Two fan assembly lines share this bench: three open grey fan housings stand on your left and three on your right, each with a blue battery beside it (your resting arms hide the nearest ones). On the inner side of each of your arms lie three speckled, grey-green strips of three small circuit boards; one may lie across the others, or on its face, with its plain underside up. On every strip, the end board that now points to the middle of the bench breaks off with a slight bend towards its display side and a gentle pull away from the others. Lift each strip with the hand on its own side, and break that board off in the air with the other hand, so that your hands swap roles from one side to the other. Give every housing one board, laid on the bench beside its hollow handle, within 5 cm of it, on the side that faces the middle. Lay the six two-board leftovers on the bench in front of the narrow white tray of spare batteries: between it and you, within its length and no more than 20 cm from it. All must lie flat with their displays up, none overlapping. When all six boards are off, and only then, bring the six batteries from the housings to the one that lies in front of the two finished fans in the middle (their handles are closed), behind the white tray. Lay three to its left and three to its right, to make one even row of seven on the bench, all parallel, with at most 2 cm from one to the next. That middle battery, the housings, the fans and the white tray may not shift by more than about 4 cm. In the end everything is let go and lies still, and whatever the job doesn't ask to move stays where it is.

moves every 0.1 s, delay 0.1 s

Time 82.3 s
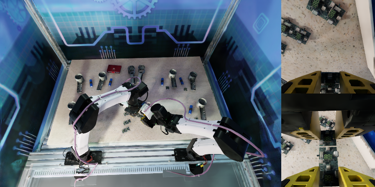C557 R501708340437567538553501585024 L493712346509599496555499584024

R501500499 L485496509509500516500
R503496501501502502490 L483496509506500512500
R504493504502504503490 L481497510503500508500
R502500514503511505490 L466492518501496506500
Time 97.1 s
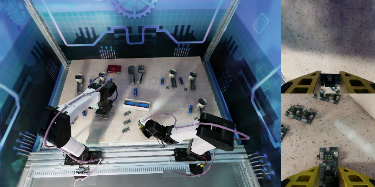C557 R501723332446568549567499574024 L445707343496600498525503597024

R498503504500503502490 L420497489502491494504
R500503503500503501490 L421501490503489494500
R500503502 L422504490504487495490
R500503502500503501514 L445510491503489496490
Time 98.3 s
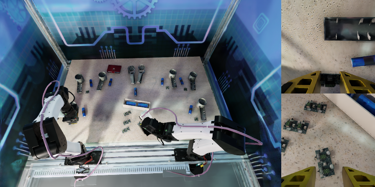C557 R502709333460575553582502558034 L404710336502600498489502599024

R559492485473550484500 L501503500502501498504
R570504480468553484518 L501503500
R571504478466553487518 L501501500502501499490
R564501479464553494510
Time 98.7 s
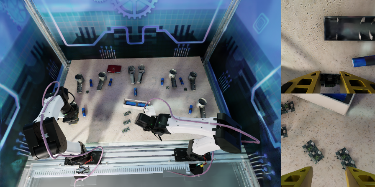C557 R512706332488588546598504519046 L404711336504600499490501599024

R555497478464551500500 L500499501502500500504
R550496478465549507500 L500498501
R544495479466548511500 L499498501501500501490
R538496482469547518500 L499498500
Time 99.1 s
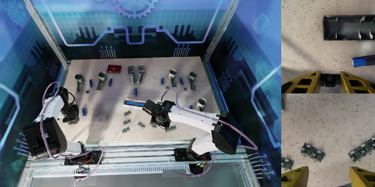C557 R531708334503599516591504458051 L404711336504600500491500600024

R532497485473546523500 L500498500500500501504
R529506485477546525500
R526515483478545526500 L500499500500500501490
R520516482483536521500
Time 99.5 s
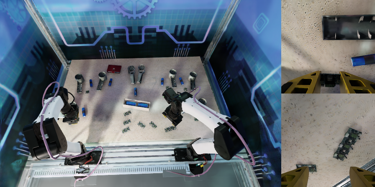C557 R545710335489599500560506420051 L404711337504600501491500600024

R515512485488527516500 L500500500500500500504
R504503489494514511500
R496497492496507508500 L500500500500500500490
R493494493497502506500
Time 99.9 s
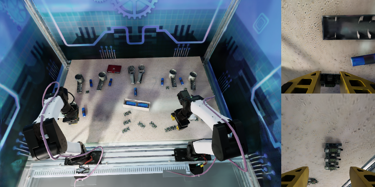C557 R552716332477597494535502406051 L404711337504600501491500600024

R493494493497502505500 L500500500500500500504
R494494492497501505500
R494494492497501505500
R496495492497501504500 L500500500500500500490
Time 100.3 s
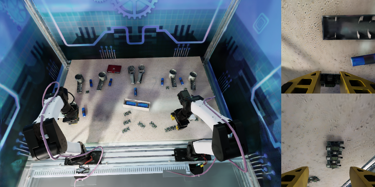C557 R551715333474596495534504406051 L404711337504600501491500600024

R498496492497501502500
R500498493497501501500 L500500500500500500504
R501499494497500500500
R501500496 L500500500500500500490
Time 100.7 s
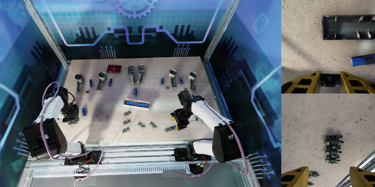C557 R550714331472596493533503406051 L404711337504600501491500600024

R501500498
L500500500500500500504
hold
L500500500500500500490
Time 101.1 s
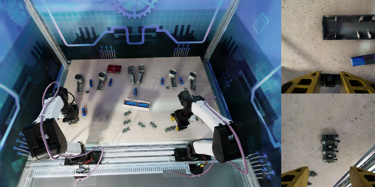C557 R551714330472596492533502405051 L404711337504600501491500600024

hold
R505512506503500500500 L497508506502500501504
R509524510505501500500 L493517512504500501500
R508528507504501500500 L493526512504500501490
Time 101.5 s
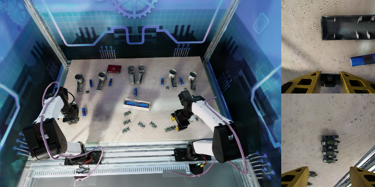C557 R552716331472596493530502405051 L404712338504600503491498600024

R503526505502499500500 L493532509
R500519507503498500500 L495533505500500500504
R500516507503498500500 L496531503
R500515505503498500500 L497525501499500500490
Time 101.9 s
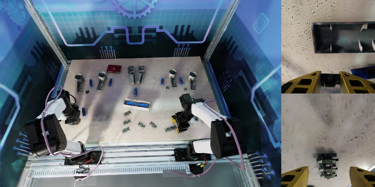C557 R553722330472596492530501405051 L403721338504600503490497599024

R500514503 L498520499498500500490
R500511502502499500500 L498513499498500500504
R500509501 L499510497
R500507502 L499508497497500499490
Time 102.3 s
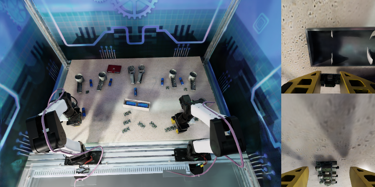C557 R553724330472596492530501405051 L403724338504600503490497599024

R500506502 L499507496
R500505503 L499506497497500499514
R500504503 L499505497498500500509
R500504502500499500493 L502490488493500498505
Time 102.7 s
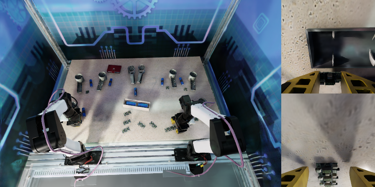C557 R553725330472596493530502405051 L403725338504600502490498599035

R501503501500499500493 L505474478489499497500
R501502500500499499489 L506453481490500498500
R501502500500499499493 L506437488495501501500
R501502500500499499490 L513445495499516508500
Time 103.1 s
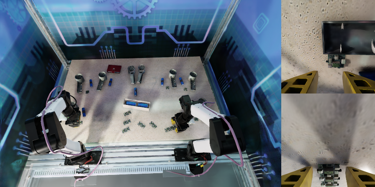C557 R553725330471595493530502405039 L404714337505600499490501600033

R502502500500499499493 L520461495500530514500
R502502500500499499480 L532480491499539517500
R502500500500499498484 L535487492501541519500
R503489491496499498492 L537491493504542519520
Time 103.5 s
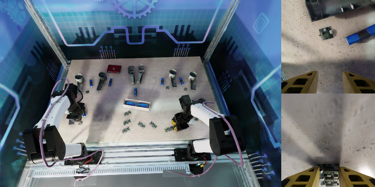C557 R553725330471595493530502405024 L416705339493600506527496596033

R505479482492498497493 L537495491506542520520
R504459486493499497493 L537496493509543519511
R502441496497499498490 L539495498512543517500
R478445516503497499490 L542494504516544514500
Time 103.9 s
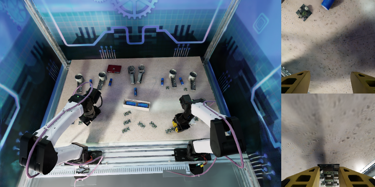C557 R553717329471595489531499405024 L432704335484597517571499570053

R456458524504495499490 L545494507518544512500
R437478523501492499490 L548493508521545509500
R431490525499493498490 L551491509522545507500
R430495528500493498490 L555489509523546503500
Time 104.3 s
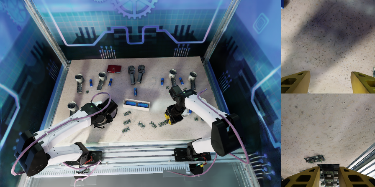C557 R535709335473595487545500411024 L448704333490593537596500526053

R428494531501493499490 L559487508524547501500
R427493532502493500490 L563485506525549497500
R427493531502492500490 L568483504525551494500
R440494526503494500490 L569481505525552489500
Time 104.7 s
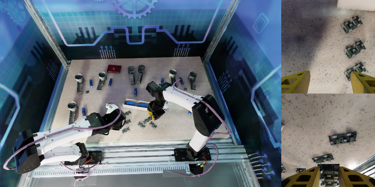C557 R510710344475595483557500418024 L466704332513585551597500475053

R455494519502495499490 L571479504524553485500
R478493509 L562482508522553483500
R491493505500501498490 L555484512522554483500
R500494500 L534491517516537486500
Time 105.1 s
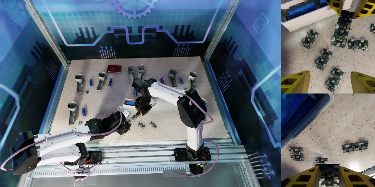C557 R498710349474595484561503421024 L478705333540577550578500437053

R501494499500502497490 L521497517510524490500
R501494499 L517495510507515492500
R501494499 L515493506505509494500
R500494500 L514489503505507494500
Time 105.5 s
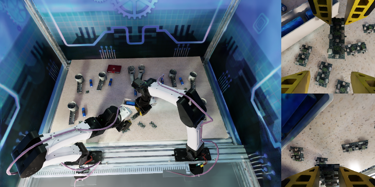C557 R498710349475595483560502420024 L480708337554572544562501422053

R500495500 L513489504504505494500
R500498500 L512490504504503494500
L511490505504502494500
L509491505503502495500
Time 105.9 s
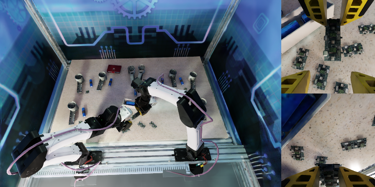C557 R498709348476596484560501420024 L482707337556571543560501420053

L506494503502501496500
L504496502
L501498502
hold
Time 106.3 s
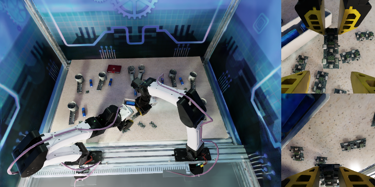C557 R498709348477596484560501420024 L484705338560567544559500419053

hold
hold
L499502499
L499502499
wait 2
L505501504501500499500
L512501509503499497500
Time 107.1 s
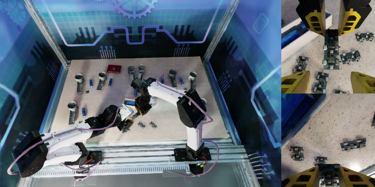C557 R498709348477596484560501420024 L484705338560567544559500419053

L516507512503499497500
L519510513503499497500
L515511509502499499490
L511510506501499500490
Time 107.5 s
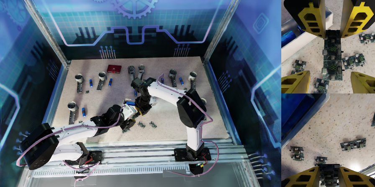C557 R498709348477596484560501420024 L487712341559568543559500419048

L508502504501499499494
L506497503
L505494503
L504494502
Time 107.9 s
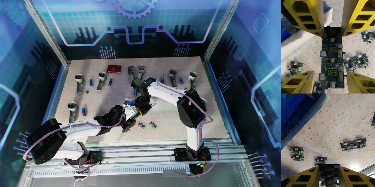C557 R498709348477596484560501420024 L488713341559569543559500419043

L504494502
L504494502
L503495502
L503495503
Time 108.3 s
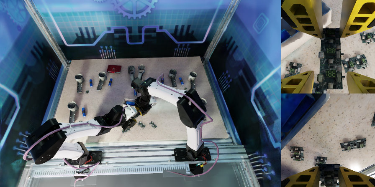C557 R498709348477596484560501420024 L489713341559568543559500419043

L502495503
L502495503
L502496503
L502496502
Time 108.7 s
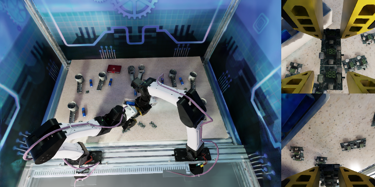C557 R498709348477596484560501420024 L489713341559568544560500420043

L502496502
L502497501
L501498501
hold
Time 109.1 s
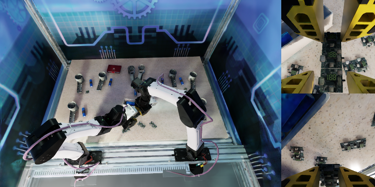C557 R498709348477596484560501420024 L489712342559568544560500420043

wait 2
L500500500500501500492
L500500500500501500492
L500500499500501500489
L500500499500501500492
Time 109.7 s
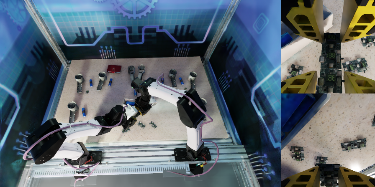C557 R498709349477596484560501420024 L489712342559567544560500420033

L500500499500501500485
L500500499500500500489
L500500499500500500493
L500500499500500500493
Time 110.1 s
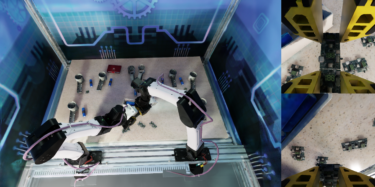C557 R498709349476596484560502420024 L489712342559567544560500420024

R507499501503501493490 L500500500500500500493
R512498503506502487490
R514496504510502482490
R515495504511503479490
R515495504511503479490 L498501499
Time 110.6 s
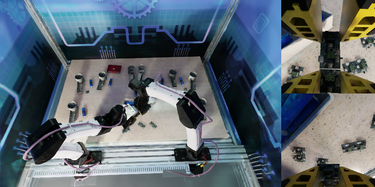C557 R498707349484598491561503421024 L490712342559567545560500420024

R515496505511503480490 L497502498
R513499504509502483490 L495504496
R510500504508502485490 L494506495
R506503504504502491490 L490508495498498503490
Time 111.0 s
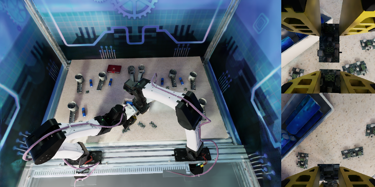C557 R500704351500600505562504421024 L490711343560566545560501420024

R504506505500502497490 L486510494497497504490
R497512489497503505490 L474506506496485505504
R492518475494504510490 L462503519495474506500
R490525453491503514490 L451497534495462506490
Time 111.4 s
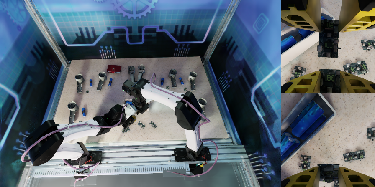C557 R500707350500600506561504421024 L487710344556567549565501424024

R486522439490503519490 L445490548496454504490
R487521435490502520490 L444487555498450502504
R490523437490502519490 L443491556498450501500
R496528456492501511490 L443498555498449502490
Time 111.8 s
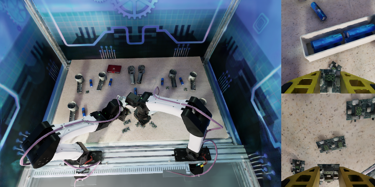C557 R500714332488599497561505421024 L474705357534568565589500454024

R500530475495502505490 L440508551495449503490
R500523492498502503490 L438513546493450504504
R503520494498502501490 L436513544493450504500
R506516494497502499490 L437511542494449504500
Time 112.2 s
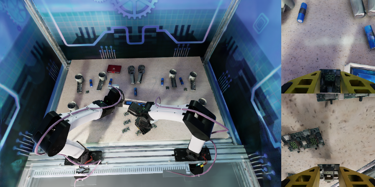C557 R500721324483598493562506422024 L458704378497570571600498507024

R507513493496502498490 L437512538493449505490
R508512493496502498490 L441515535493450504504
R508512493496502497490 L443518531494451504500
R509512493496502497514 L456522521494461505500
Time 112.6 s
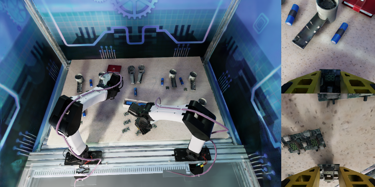C557 R500721324482598494562506421024 L444704396467572561585495552024

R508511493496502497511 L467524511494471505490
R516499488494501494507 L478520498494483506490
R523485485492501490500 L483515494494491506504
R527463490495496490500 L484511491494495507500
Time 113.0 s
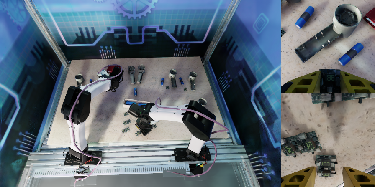C557 R502722322486599491561502421035 L440708401457573553574494568024

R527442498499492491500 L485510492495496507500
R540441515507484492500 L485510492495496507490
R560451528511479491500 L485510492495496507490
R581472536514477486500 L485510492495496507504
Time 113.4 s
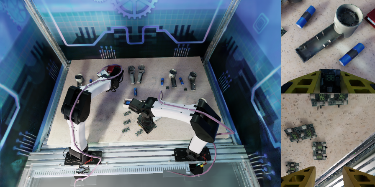C557 R506709324489599492567501426035 L440708401457573553573494568024

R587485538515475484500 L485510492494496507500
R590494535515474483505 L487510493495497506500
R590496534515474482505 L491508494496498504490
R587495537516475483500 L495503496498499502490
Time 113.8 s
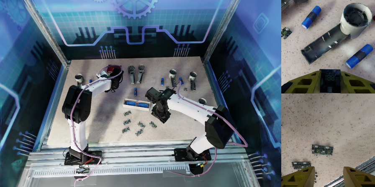C557 R533704339500600506579504439039 L437710400452573549572500570024

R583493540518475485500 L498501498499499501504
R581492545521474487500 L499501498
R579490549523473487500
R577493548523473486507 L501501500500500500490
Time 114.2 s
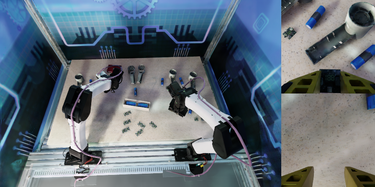C557 R556704349506598519586504450039 L436710399451573548571502570024

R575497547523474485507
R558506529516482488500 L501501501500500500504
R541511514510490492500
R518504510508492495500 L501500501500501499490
